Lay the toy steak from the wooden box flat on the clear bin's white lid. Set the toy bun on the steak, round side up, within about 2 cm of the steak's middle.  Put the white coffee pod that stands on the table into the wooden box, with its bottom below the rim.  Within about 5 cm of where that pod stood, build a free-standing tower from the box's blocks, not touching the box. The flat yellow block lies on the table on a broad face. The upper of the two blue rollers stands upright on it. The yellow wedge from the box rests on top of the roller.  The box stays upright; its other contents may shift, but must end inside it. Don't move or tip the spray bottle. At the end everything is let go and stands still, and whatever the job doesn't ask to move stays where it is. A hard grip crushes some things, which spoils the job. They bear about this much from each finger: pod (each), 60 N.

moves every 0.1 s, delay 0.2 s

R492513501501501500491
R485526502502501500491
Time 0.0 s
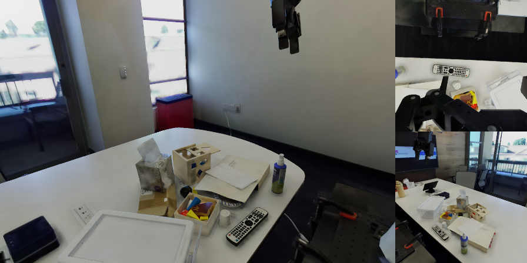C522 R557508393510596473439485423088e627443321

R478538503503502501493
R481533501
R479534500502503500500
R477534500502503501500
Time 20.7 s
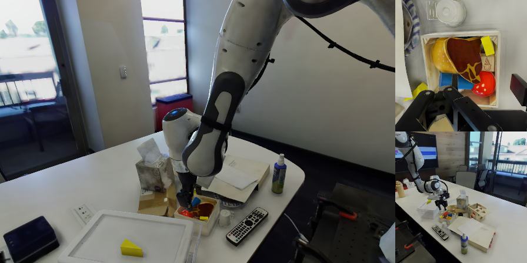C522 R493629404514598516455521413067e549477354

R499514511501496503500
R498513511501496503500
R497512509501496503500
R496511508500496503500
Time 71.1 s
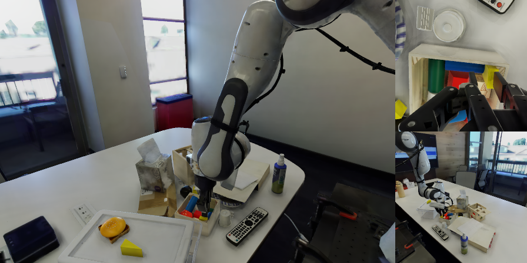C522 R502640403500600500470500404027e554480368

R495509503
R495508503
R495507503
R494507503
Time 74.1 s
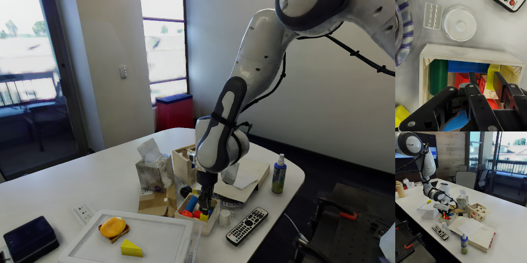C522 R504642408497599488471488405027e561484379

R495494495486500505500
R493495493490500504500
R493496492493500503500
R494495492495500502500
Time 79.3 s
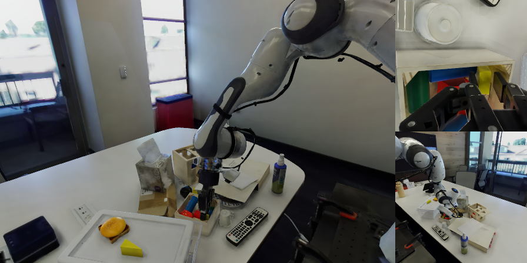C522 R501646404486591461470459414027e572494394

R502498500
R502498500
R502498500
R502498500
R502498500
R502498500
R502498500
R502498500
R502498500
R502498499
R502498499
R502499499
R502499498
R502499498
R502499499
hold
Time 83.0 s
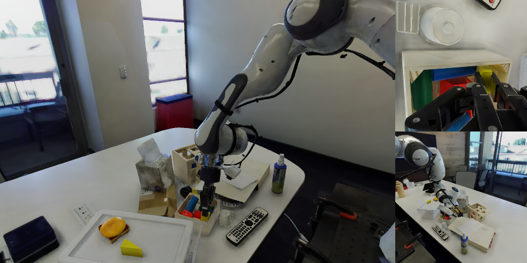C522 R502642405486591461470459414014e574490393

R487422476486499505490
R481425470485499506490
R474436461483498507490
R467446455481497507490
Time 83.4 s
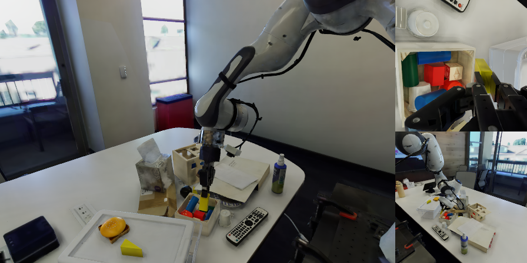C522 R501620404485587453472451418014e580479390

R464468454482498507490
R462487457484498507490
R460500461485499507490
R459511464486499507490
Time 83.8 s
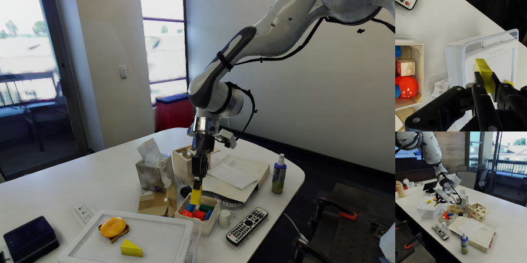C522 R495605391484578439476437426013e582474387

R456517465486500507490
R457520468487500507490
R462516476490500506490
R465514481491501506490
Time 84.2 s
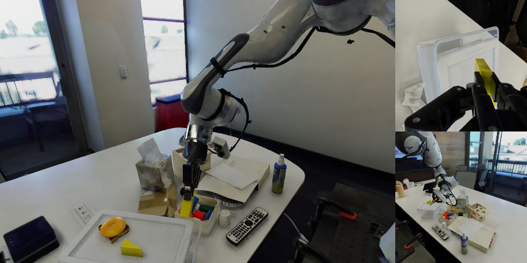C522 R488607379483570431479429433013e579479389

R467510485492501506490
R469508487492501506490
R471508488493501505490
R473507489493501505490
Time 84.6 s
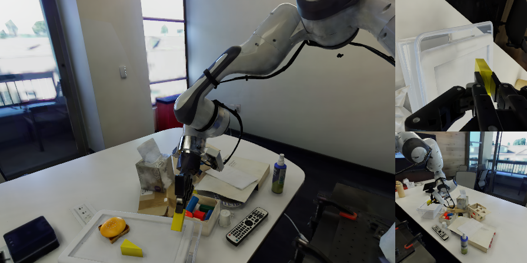C522 R482612372482565426481424438013e575486392

R476506491494501505490
R477505492494501504490
R478504493495501504490
R479503494495501504490
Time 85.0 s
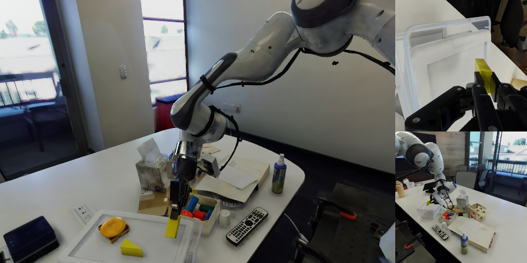C522 R479614369482562424482422440013e574489393

R480502494495501504490
R481501495496502504490
R482501496496502504490
R483501497496502504490
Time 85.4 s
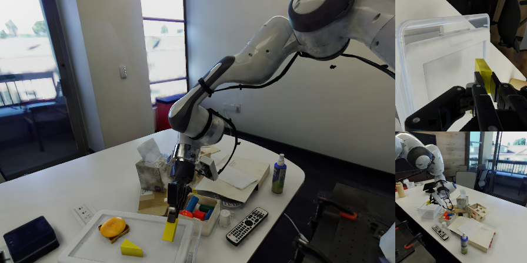C522 R477615367482561423483421442013e572492393

R484501498497501504490
R484501499497501503490
R484501499497501503490
R485501499497501503490
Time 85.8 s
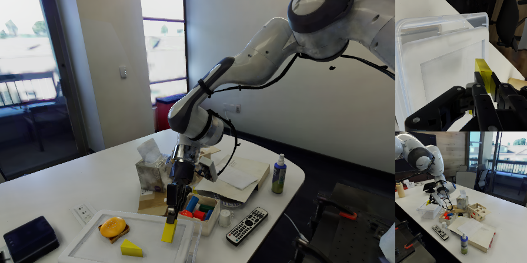C522 R477615367481560422483420442013e572492393

R487502499497501503490
R492502499
R496502500
hold
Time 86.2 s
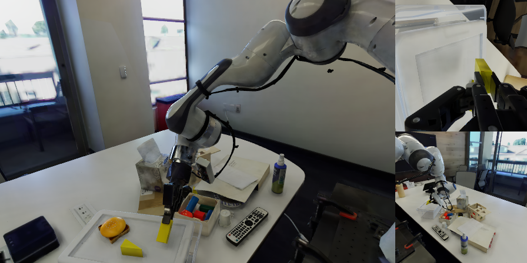C522 R474615366479558421485418444013e571494394

hold
R502499501
R502499501
R503499500
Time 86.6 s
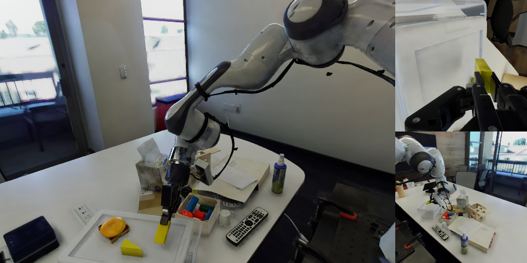C522 R472616366478557420486418445013e571496394

R503499500
R503499500
R502499500
R502499500
R502499500
R502499500
R502499500
R502499499
R502499499
R502500499
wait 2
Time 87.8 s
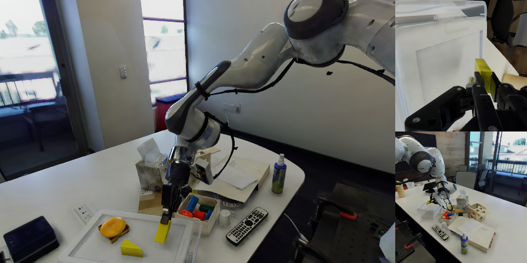C522 R473615367479557421485418445013e571495394

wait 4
R499503500
R499507500
R499511500
R498513500
R497514500
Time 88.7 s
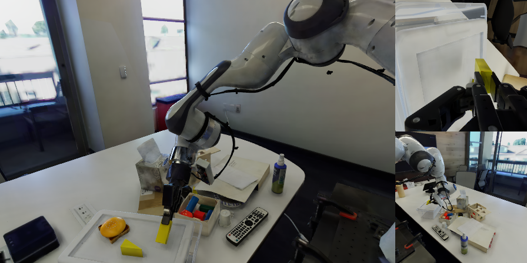C522 R474616366479557421485418445013e571495394

R496514500
R495513500
R493512501
R492511501
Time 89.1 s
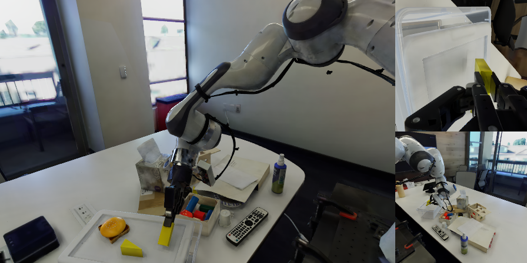C522 R475618366480558421485418444013e570496393

R492510502
R491509502
R491509502
R491509502500502501514
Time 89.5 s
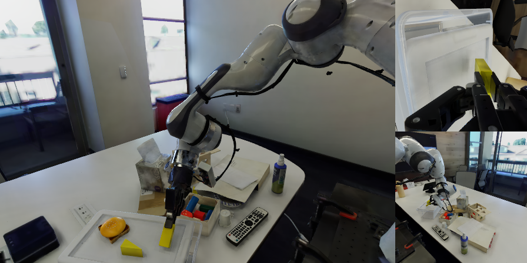C522 R475619366480557420485418445013e570496394

R491510503500502501509
R492509502500501501509
R493507502500501501508
R495506502500501501509
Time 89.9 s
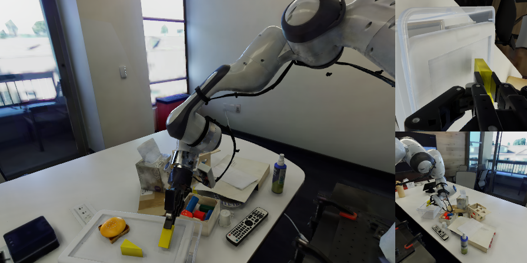C522 R475619366480558421485418444014e570497394

R496505501500500501509
R497504501500500500507
R497503501
R497505501500500500509
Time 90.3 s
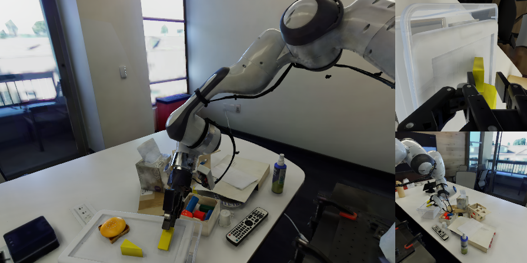C522 R474621366479557421485418445031e569498394

R497506500500500500509
R497506500500500500507
R497505501
R498504505
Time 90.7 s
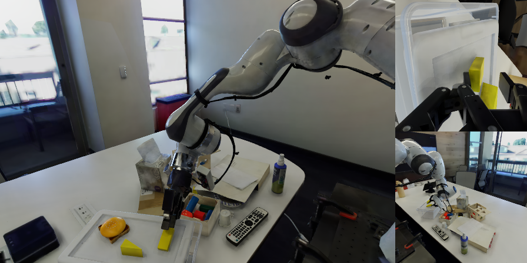C522 R474621366479557421485418445041e569499394

R499503508
R500502509
R502502509
R503501509
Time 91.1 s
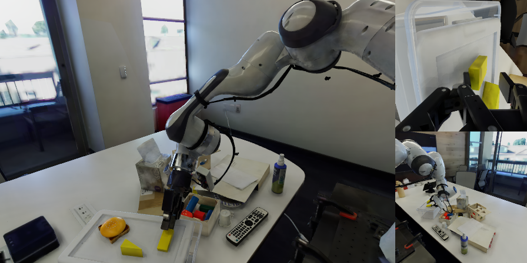C522 R473622367478557421485418445041e569500394

R504500509
R504500506
R504499503
R503499501
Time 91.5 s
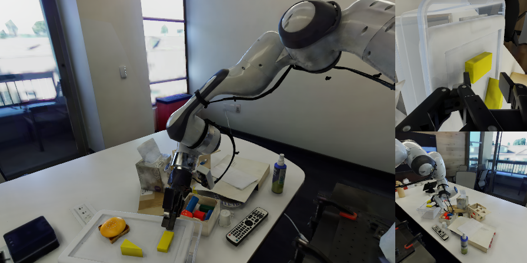C522 R473623370478558422484419444041e569500394

R503499500
R503499500
R503500501
R502500501
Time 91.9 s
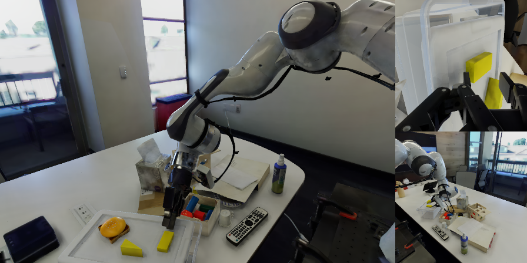C522 R474623370478558421485418444041e569500395

hold
hold
hold
R499498499
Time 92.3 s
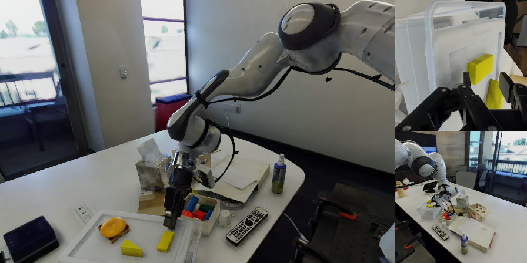C522 R474623371479557421485418445041e569501395

R499498499
R499498499
hold
hold
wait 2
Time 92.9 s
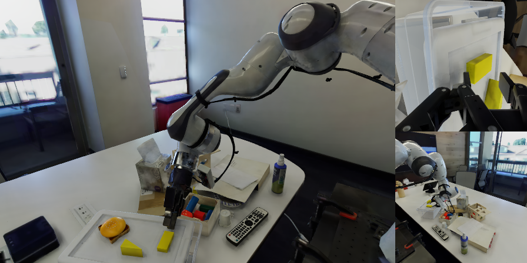C522 R474622371479557421485418445041e570500395

hold
R504492498
R507484497
R519472505506501497500
R531462514512502495500
R540471523518503493509
R546483529523503492509
R542494523521503492507
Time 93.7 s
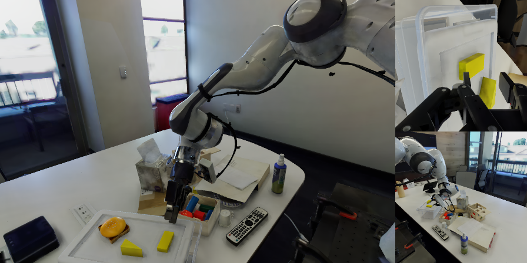C522 R475618372478558421485419444041e572497395

R542507523522503491500
R541516525523503491500
R534516521520503492500
R533517522520503492500
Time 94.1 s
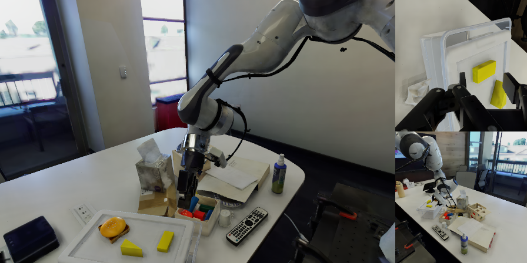C522 R486615381481574435478433430050e576482390

R533518525521503492500
R533518527521502493500
R534518528522502493506
R535518530522503492506
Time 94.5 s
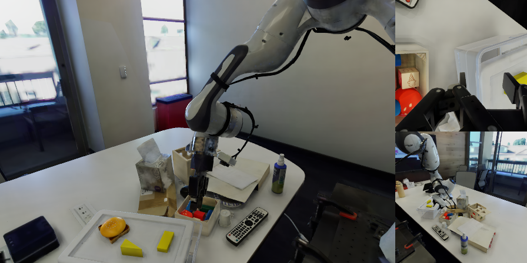C522 R495622387485585449471447420050e575478386

R533516528521503493505
R533516529522503493500
R532515529521503493500
R530513527520503494500
